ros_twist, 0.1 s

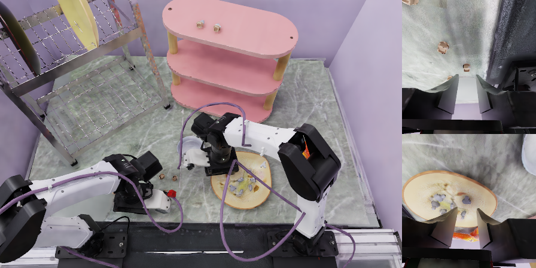R 238 -102 47, 0 0 -100, 99 17 0, 40. L 120 221 37, -1 1 -100, -99 10 1, 38. Camera -174 7 947, 51 -2 -86, -1 -100 1

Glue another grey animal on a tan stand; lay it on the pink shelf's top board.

right_twist: {linear: {x: -0.006, y: -0.002, z: -0.040}, angular: {x: 0.00, y: -0.05, z: 0.08}}
right_gripper: {position: 0.041}
left_twist: {linear: {x: -0.012, y: 0.010, z: -0.037}, angular: {x: 0.00, y: 0.00, z: 0.00}}
left_gripper: {position: 0.038}
